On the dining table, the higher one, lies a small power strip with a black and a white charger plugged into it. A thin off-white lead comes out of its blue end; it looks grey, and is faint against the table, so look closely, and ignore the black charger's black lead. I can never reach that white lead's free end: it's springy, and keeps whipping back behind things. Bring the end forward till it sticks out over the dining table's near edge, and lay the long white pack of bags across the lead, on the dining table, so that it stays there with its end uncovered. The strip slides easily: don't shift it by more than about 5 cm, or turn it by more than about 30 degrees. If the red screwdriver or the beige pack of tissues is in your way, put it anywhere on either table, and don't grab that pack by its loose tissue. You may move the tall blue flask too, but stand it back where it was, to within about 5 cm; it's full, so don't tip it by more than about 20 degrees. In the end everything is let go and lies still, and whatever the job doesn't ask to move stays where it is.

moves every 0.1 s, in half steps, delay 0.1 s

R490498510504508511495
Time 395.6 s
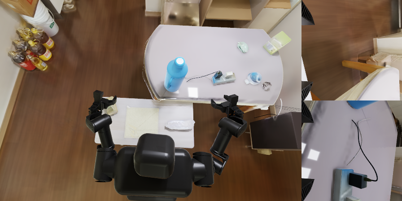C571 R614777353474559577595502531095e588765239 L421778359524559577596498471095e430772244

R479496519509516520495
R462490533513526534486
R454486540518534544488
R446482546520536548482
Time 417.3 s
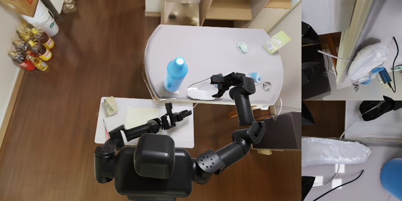C571 R603771360470595500500500600089e618714274 L568799329583538540550418473036e439764273

R503490500 L417440509500526497500
L436450515501522498500
Re505484497 L454464514501514498500
Re505484497 L482480500500508497500
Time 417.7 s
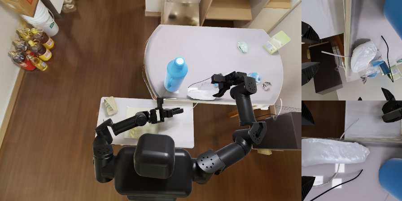C571 R603769360469595500500500600089e618712274 L553791330588538527546418466036e422758278

R506500499 L495490503
L503494497
L503496497
L503496497
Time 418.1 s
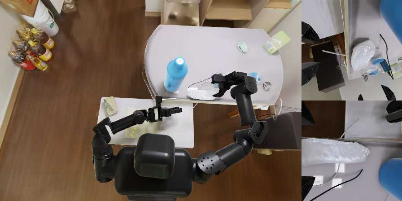C571 R604769360470595500500500600089e619711274 L551790331589537526545418465036e419757279

L503496497
hold
hold
hold
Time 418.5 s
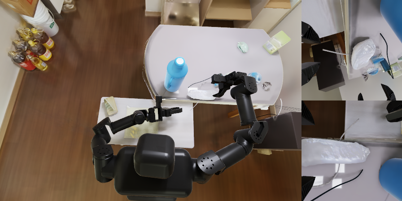C571 R604769360470595500501500600089e619711274 L552789331589537525544418465036e419757280

hold
hold
hold
hold
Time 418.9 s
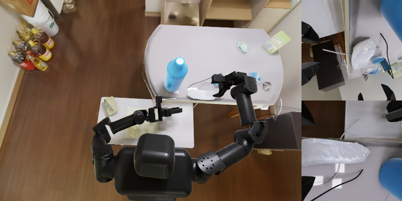C571 R604769360470595500501500600089e619711274 L552789331589537525544417465036e419757280

hold
hold
hold
hold
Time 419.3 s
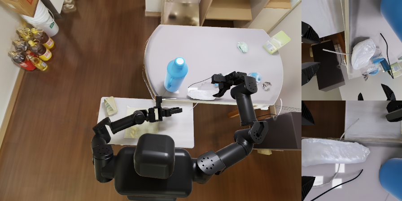C571 R604769360470595500501500600089e619711274 L552789331589537525544417465036e419757280

hold
hold
hold
hold
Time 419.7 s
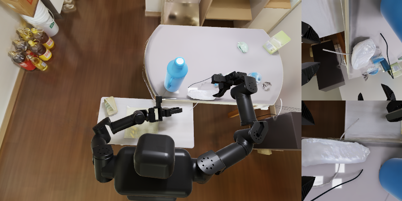C571 R604769360470595500501500600089e619711274 L552789331589537525544417465036e419757280

done
